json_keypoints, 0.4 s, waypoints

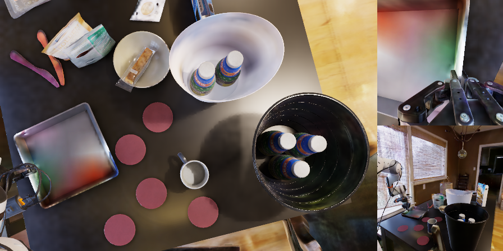R 482 393 24, 13 -32 -94, -36 87 -35, 6. Camera 519 -25 1153, 8 -3 -100, -2 -100 3
{"arm": {"points": [465.9, 431.3, 136.7, 486.8, 381.9, 28.5, 477.4, 404.3, 19.6]}}

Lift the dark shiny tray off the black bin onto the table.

{"arm": {"points": [465.2, 434.8, 137.2, 485.4, 386.2, 28.9, 478.4, 403.4, 21.7]}}
